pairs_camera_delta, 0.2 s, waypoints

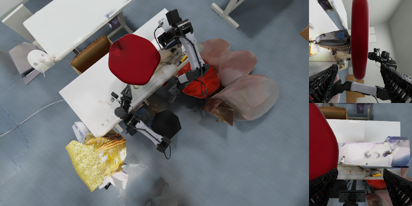R 69 -425 945, -31 -20 93, 75 -66 11, 94. L -165 -96 936, 18 -97 18, 12 -16 -98, 94. Camera 1175, 1 -17 -99

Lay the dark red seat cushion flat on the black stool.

L: position x=-4 y=-18 z=+2 rotation rx=+0.0 ry=-0.4 rz=-2.0
